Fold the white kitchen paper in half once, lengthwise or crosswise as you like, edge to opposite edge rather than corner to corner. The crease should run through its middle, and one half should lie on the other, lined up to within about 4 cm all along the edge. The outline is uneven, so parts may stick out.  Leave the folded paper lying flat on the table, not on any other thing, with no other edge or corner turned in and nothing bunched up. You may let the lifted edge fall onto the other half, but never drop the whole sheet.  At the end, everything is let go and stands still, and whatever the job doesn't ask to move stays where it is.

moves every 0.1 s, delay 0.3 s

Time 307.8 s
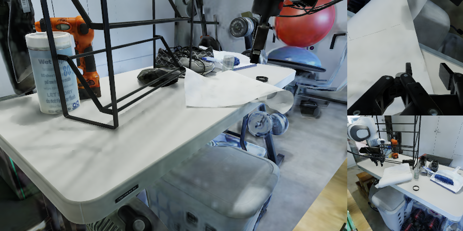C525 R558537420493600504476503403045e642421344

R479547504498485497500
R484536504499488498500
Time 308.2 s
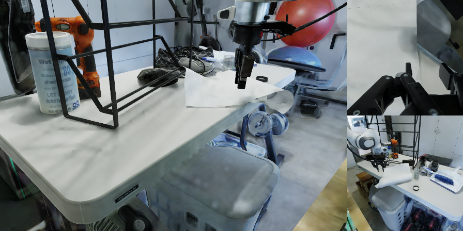C525 R551555419499600501495501400045e626421355

R490507504500497502500
R490501503
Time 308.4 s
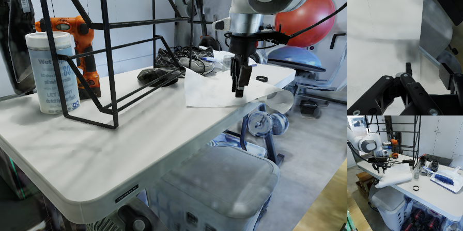C525 R550560419501600500501500400045e620422358

R491498502
R491498502
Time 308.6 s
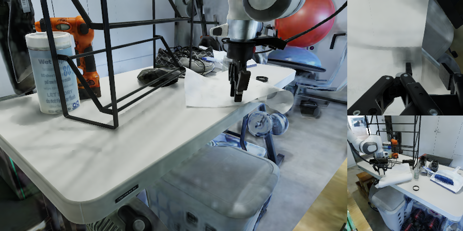C525 R550564419502600500503500400045e617423360

R492499501
R494499501
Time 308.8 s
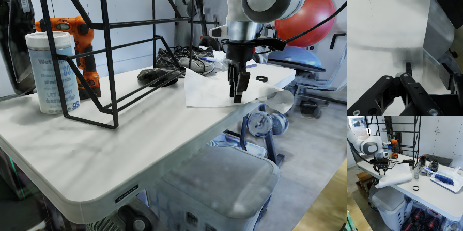C525 R550564419502600500504500400045e617423360

R496500501
R498501501
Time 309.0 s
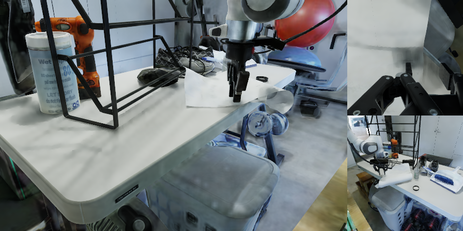C525 R549563420501600500504500400045e617423360

hold
hold
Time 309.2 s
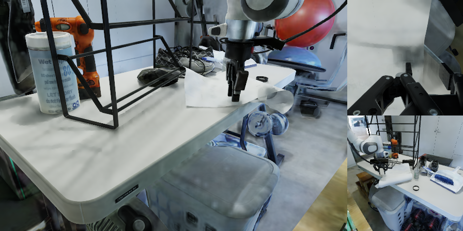C525 R548563420500600500504500400045e617423360

hold
hold
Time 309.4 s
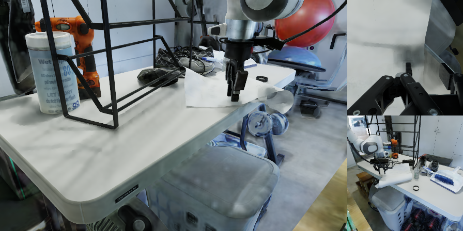C525 R548563420500600500504500400045e617423360

hold
hold
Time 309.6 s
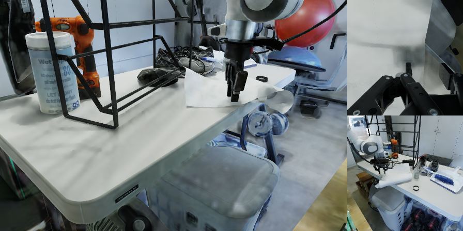C525 R548563420500600500504500400045e617423361

R500502500
R500506500500501500500
R500507500
R500510500
R501510500
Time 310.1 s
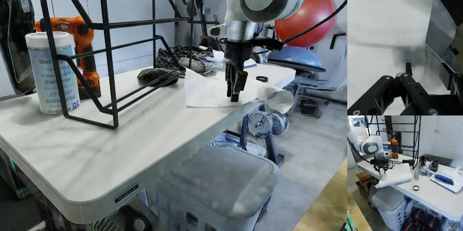C525 R548564420500600500504500400045e616424361

R501510500
R501510500
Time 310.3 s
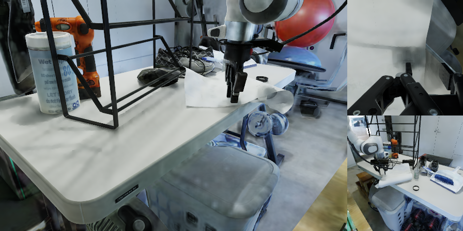C525 R548565420500600500504500400045e615424361

R500510499
R500509499
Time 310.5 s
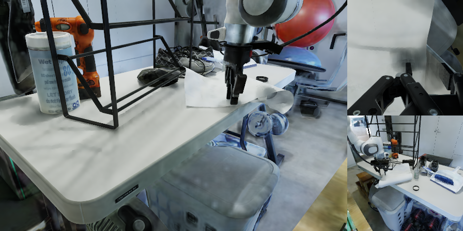C525 R548566420500600500504500400045e615424362

R501509499
R501511499
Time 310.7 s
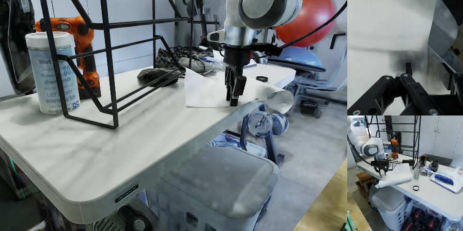C525 R548567420500600500503500400045e614425362

R502513499
R500500500
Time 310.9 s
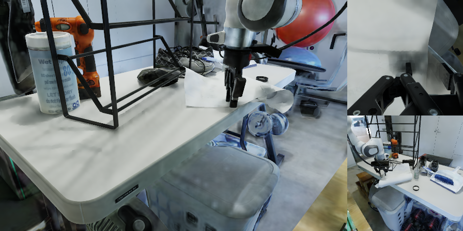C525 R547568420500600500503500400045e613425363

R500500500
hold
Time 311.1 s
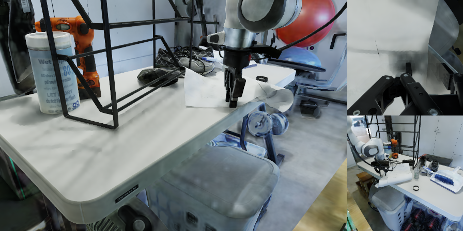C525 R547568420499600501503501400045e613425363

hold
R502501499500500500460
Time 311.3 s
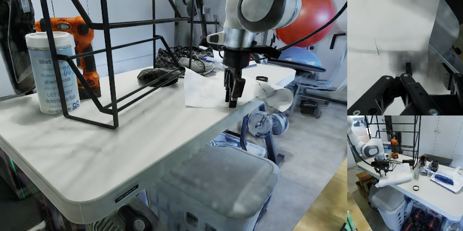C525 R547568421499600501503501400045e613425363

R502501499500500500460
R502501499500500500460
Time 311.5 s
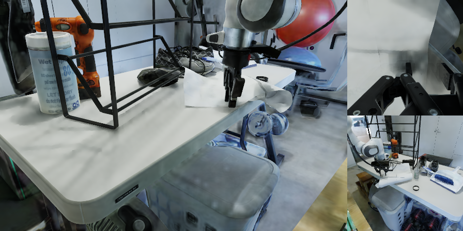C525 R547568421499600501503501400045e613425363

R503502498500500499467
R503502498499500499476
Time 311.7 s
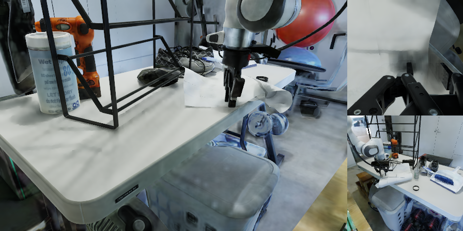C525 R546568421499600501503501400037e613425363

R504502498500500499485
R504502499500500499491
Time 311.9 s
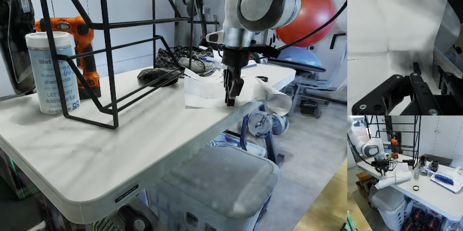C525 R546568421499600501503501400015e613425363

R504501499500500500491
R504501499500500500491
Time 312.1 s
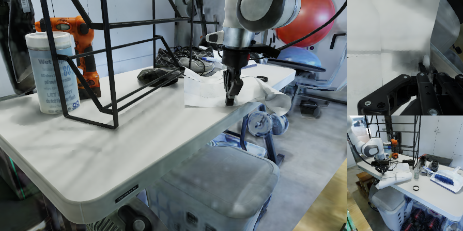C525 R546568421499600501504501400009e613425363

R504501499
R504501499
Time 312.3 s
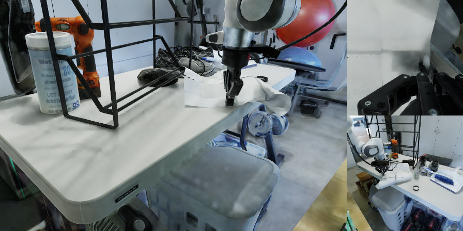C525 R546568421499600501504501400009e613425363

R503501499
R503501499
R504481506
R504461513
R504443524499500500491
R502427534
R501420531499498500491
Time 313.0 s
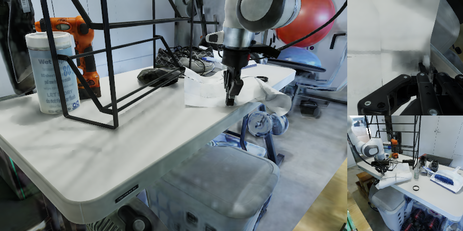C525 R547567421499600500503500400009e614425363

R501420522499497500491
R502423503499496500491
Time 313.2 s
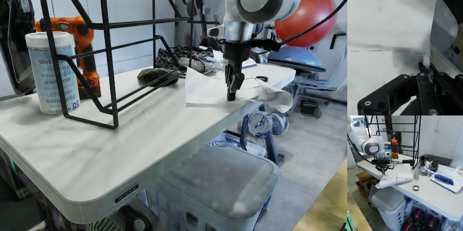C525 R547560425499600499503499400009e617423361

R502426487499496500491
R503445486500497500491
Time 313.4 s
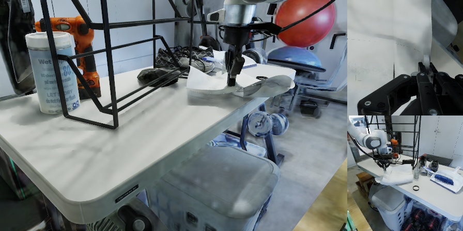C525 R547552428499600498503498400009e620423360

R502463490
R501479495
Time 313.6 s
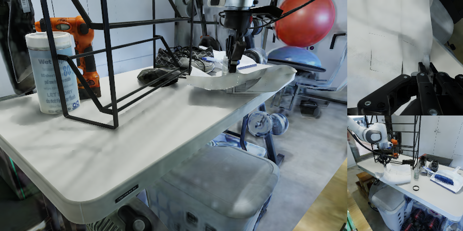C525 R547540428499600496504496400009e625421356

R501489499
R501492500
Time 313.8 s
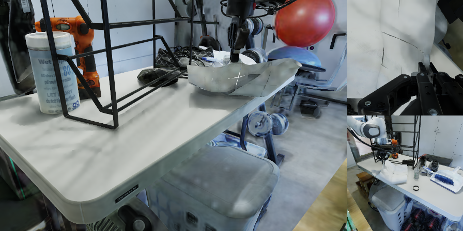C525 R547535426498600496505496400009e628421354

R501492500
R500491500
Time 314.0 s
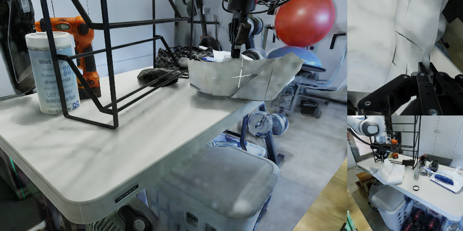C525 R548533426498600496506496400009e630421353

R499492500
R499493500
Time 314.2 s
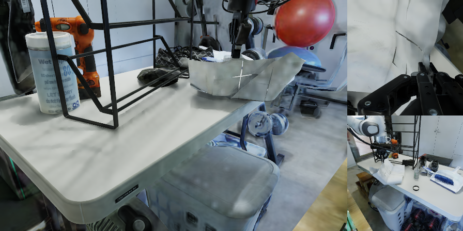C525 R548533426499600496506496400009e630421353

R499495501
R500498501
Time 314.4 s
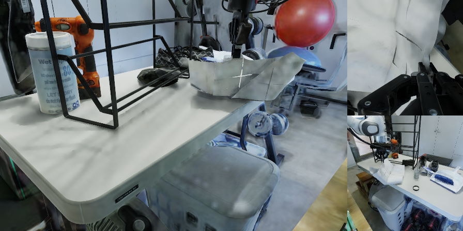C525 R548532426499600497507497400009e630421353

hold
hold
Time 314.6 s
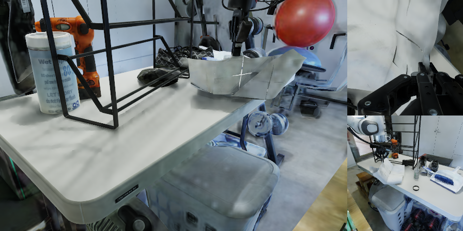C525 R548531425499600497507497400009e631420352

hold
hold
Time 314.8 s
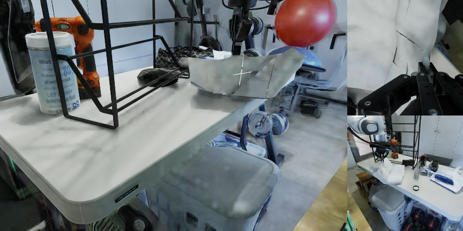C525 R548530426499600497507497400009e631420352

hold
R500501515497500499491
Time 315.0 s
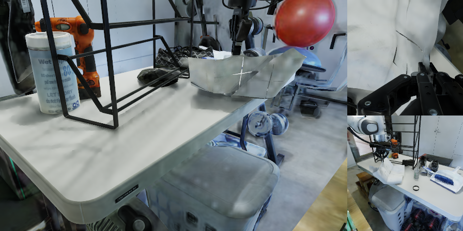C525 R548530426499600497507497400009e631420352

R500500530494500498491
R499500544492500498491
R496502538493499499491
R493507540490498500491
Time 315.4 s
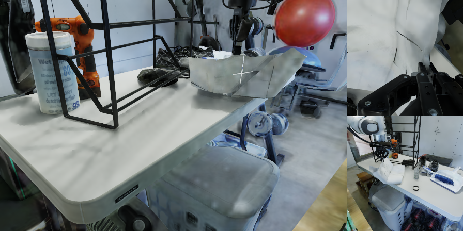C525 R548530426500600496506496400009e630421353

R491511541488498500491
R491513546486498501491
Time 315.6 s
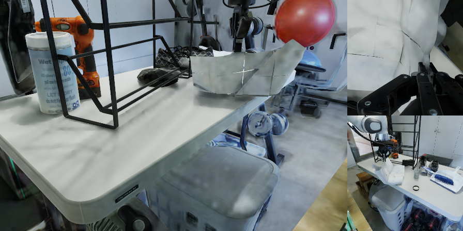C525 R550529432501600494505494400009e628421355

R491512539488498501491
R491517540488498501491
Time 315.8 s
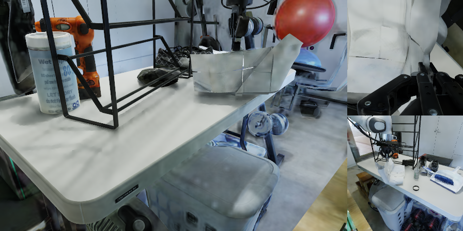C525 R550529437503600490504490401009e624422359

R490520541487498502491
R489520539488498502491
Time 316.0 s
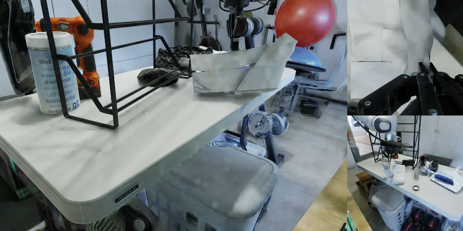C525 R550530443503599485504485401009e619424364

R490523540488498503491
R490525539488498503491
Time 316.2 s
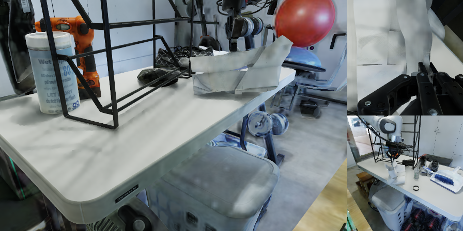C525 R551532448504598480504480402009e614426369

R490524532490498503491
R489523527493498503491
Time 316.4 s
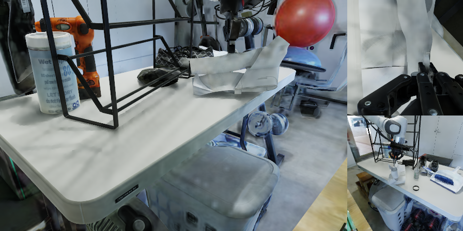C525 R551535454505596474503473404009e608431376

R489521520496498504523
R489519514497498504523
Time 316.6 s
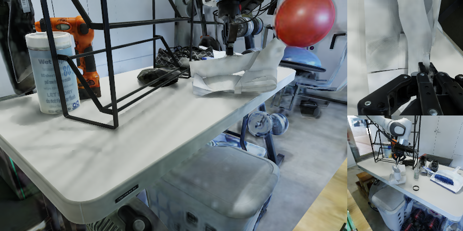C525 R551538459505595469503469405009e604434381

R491522513500499505522
R492525515502499505513
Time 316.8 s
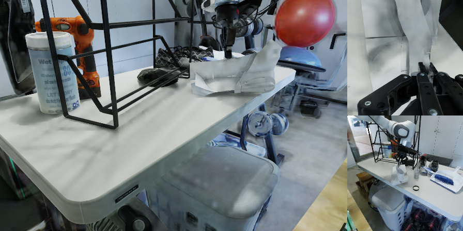C525 R551541461506594468503468405009e602437384

R492528524505499506505
R493531531507499506500
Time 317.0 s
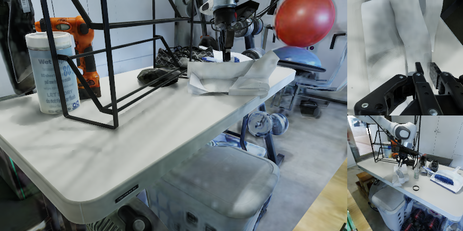C525 R550543463507594467503467406022e601439386

R494527538509499506500
R495523543510498506500
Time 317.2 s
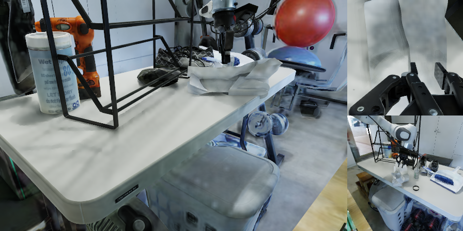C525 R550546465507595469503469405031e600440387

R497504536510498505500
R498486527510498504500
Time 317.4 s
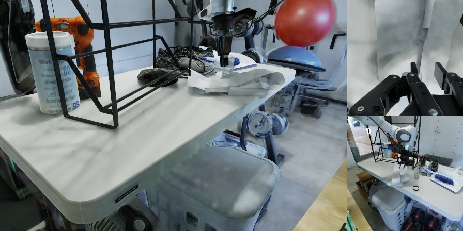C525 R549549468506596472503472404031e599441388

R501465511511498504513
R504450498512498504513
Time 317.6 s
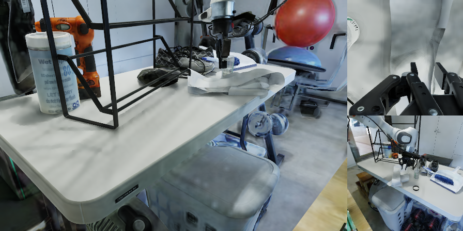C525 R549552473505597476504476403031e598443389

R509439482512498504540
R514436468512499504540
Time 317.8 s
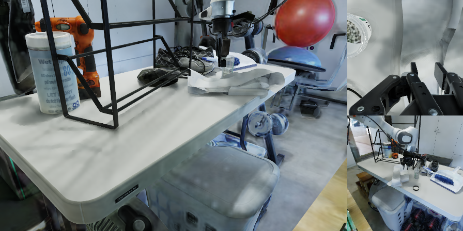C525 R549550476504598481504480402032e599442389

R517442460510500504540
R519450456509500504538
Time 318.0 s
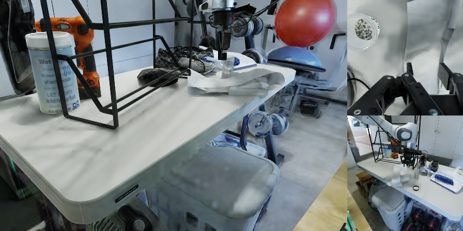C525 R549543478504599486506486401043e601439386

R515471466506500503529
R510488478504500503521
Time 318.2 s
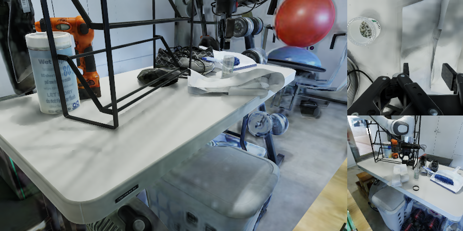C525 R551532475504600491506491401055e606433380

R505502489503500503512
R502509496503500502500
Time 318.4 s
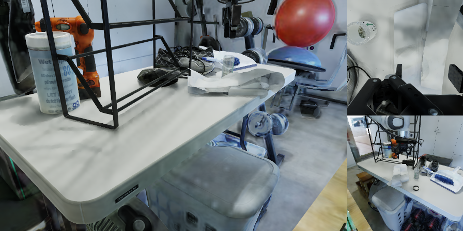C525 R553523469503600495506495400073e612428373

R500509499502500502500
R499507500502499502500
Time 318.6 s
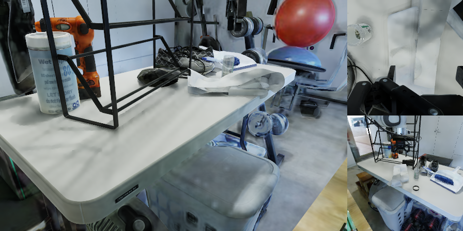C525 R555520465503600496506496400089e616426369

R499503500
hold
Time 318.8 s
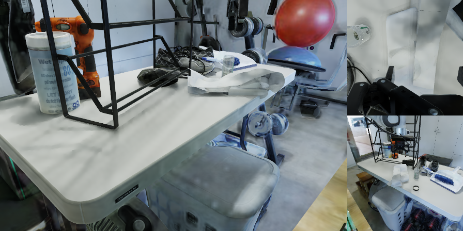C525 R555521465503600497506496400089e616426369

R500498499
R500498499
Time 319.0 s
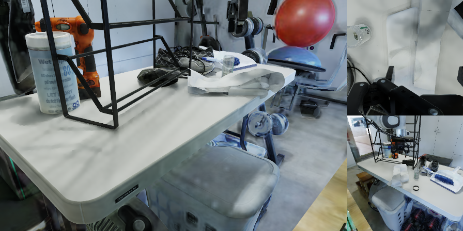C525 R555523465502600497506497400089e616426369

hold
hold
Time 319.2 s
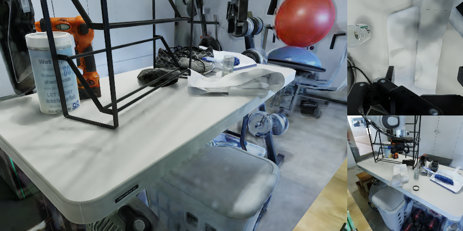C525 R555523465502600498506498400089e616425369

hold
hold
